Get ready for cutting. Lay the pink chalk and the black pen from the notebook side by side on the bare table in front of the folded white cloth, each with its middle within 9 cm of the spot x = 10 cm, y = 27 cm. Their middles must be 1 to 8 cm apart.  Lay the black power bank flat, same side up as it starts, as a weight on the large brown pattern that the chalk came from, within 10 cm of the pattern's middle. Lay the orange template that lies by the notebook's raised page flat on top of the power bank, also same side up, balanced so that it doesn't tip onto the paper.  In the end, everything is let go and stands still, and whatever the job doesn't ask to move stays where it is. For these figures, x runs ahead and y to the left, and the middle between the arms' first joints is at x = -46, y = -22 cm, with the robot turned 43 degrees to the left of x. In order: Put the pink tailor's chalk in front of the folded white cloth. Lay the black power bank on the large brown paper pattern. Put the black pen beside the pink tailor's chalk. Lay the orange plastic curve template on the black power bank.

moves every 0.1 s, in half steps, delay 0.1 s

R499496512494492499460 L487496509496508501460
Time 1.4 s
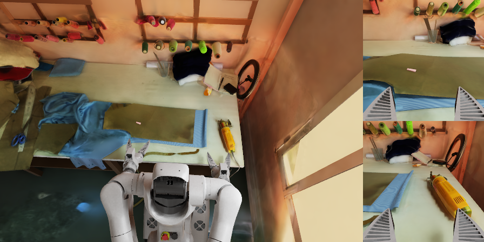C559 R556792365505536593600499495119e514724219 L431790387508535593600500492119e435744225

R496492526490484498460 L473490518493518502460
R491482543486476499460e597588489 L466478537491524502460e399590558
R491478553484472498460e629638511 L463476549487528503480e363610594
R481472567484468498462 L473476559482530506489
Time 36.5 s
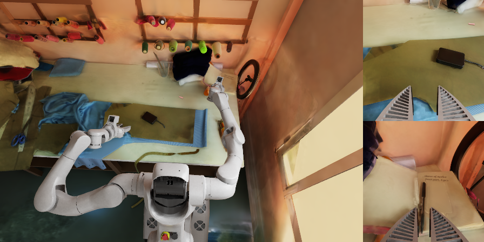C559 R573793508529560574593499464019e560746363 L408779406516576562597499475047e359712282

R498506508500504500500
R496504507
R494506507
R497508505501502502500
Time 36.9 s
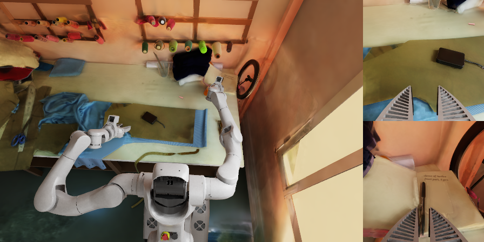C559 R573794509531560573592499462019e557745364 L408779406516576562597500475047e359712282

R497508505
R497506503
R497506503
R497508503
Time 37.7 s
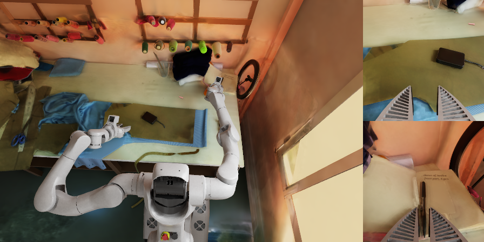C559 R574796510533560573592499460019e553744364 L408779406516576562597500475047e359712282

R496510499
R496510499
R496510499
R496510499
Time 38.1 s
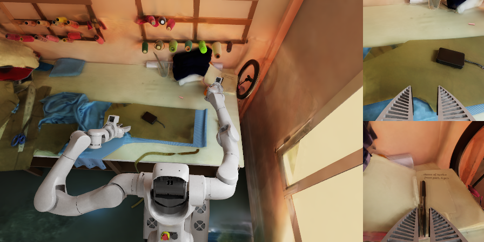C559 R573797510532560573592500460019e553745364 L408779406516576562597500475047e359712282

R496510499
R496510499
R496510499
R497510497
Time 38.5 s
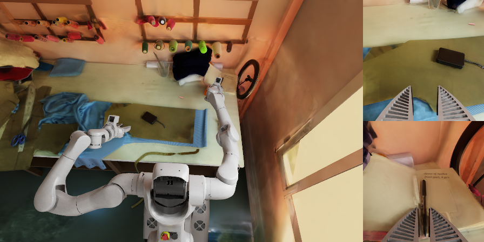C559 R573798510532560573591500460019e553745364 L408779406516576562597500475047e359712282

R497510497
R497512497
R499512498
R499514498
R497514497
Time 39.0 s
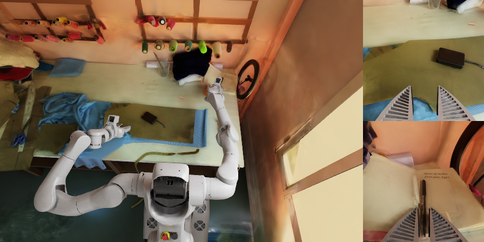C559 R573798510532560574591500460019e553745364 L408779406516576562597500475047e359712282

R500500500500500500500
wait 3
R507506496
R514510493
R519514488
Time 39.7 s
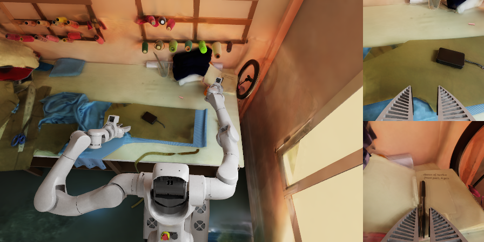C559 R574798510533559574591500460019e553745364 L408779406516576562597500475047e359712282

R517514490
R512512493
R510508492
R510506492
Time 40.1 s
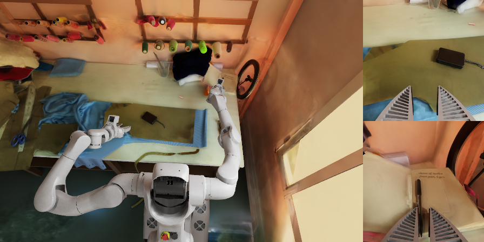C559 R577799509533559574591499460019e556747363 L408779406516576562597500475047e359712282

R512506493
R508506494
R501506496
R496506499
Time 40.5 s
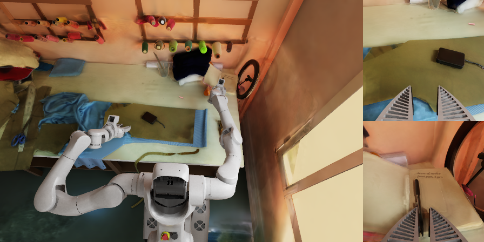C559 R579799509533559574592500460019e558748362 L408779406516576562597500475047e359712282

R494508499
R494510499
R496510499
R496512499
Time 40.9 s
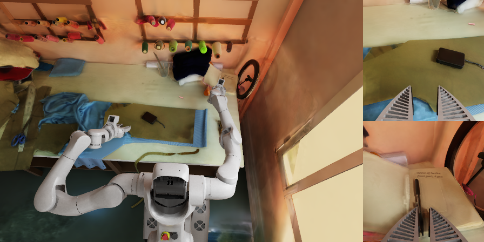C559 R579800509533559574591500459019e557747362 L408779406516576562597500475047e359712282

R496510499
R497510497
R497510497
R497510497
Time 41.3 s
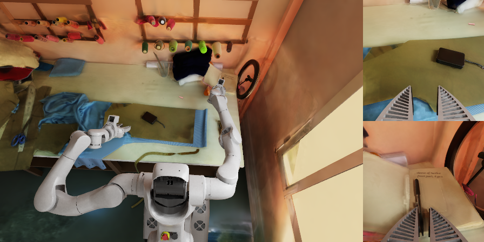C559 R579800509533559574591500459019e557747362 L408779406516576562597500475047e359712282

R497510497
R497510497
R497510495
R497510495
R497512495498500501480
R497512495498500501480
R495510495498500501494
R497510497498498500494
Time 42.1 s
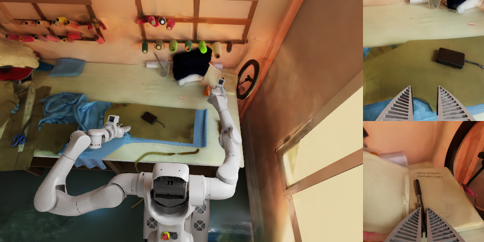C559 R579800509533559574591500459006e557747362 L408779406516576562597500475047e359712282

R497510497498498500494
R497510497
R497508495
R494496492
R493486488
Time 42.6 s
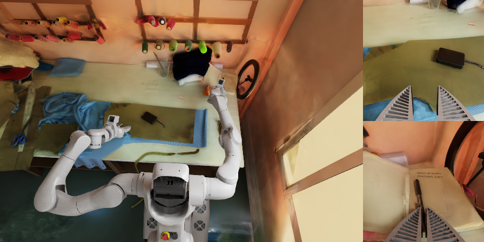C559 R578800509533559574592499460006e557747362 L408779406516576562597500475047e359712282

R494470484
R496456483
R499472489
R503494497
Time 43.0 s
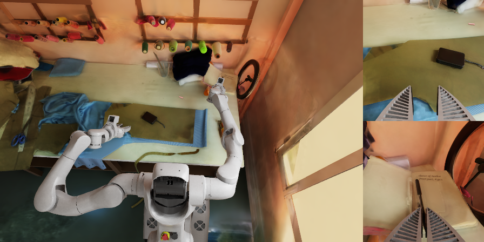C559 R576793506532559574592499460006e560748361 L408779406516576562597500475047e359712282

R503502497
hold
hold
hold
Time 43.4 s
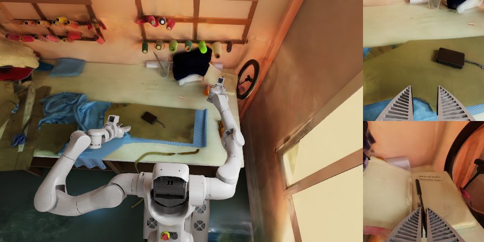C559 R577793506532559574592499460006e561749361 L408779406516576562597500475048e359712282

hold
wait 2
R485494478500492502494
R470488455500484502494
R467490442500480498494
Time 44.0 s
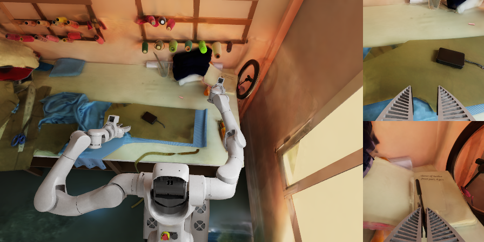C559 R574791503529560575593501464006e564750359 L408779406516576562597500475048e359712282

R466492438499480498494
R468492438499482498494
R467490442500480498494e527532457
R461494441499480498494e522530460
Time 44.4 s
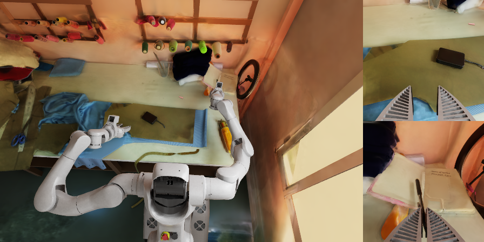C559 R566786490517559579598501478006e575757349 L408779406516576562597500475048e359712282

R453504439496478499494
R451498447498480500494
R447496454500480498494
R441500455500480500494
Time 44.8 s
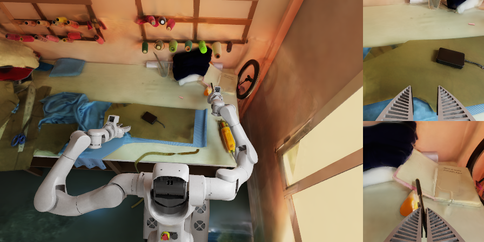C559 R555786479506560580600500493006e579761343 L408779406516576562597500475048e359712282

R438506466500482500494e494520484
R432512477500484500494e479520493
R423516479498484500494
R426516492500488500494
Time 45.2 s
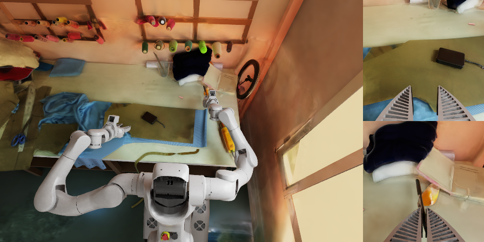C559 R543787473497560580600500505006e578764340 L408779406516576562597500475048e359712282

R425520504500490500494
R423518510500490502494
R426514517501492502494
R429514520502494500494e451512515
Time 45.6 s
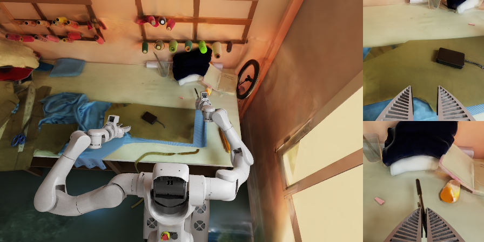C559 R530792474492561579599500511006e573766341 L408779406516576562597500475048e359712282

R432514518502494500494e450512512
R449512508
R464516505
R471520509502498500494
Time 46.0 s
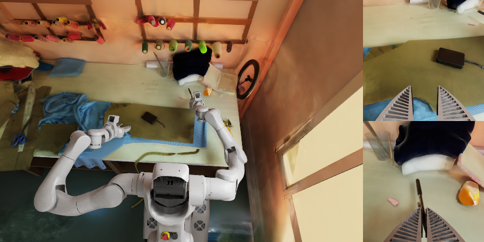C559 R520795476490560579599499513006e566768343 L408779406516576562597500475048e359712282

R469522507
R476518506500498502494
R480514505
R488504505
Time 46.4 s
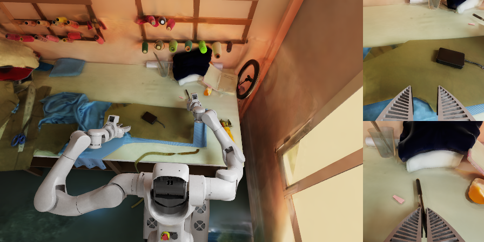C559 R515800477488561579599500515006e563769343 L408779406516576562597500475048e359712282

R493504504e487508495
R495508503e487510493
R492516498
R494514499
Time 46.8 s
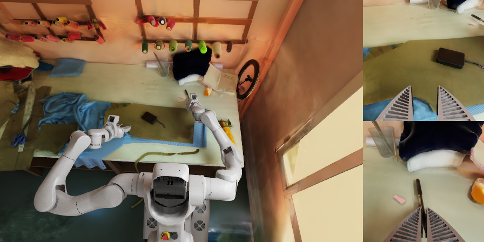C559 R514801478488560579599500515006e562770343 L408779406516576562597500475048e359712282

R496510501
R496512501
R496510501
R496506499
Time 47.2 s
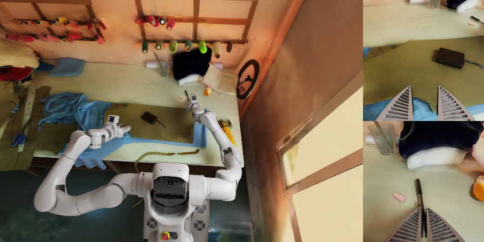C559 R514803478488560579599500515006e562770342 L408779406516576562597500475048e359712282

hold
hold
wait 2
R498500501502498499540
R500500502500498498540
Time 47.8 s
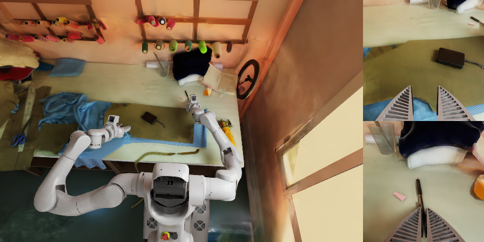C559 R514804478488560579599500515012e562770342 L408779406516576562597500475048e359712282

R500500500500500500540
R500500500500500500533
R498498500500500500523
R500500500500500500509
